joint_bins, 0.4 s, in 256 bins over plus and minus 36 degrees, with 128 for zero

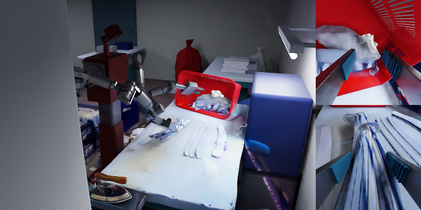R joints -20 103 117 41 -117 -22 47, 440 76 73, 24 75 -62, 95 -31 -1, 64. L joints -101 -99 65 -98 38 35 -71, 508 682 185, 70 64 -31, 64 -38 67, 51. Camera 953 -1612 899, -32 88 -34, 94 34 0

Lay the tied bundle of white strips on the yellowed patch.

97 136 118 87 112 117 143 80 128 128 128 128 128 128 128 179
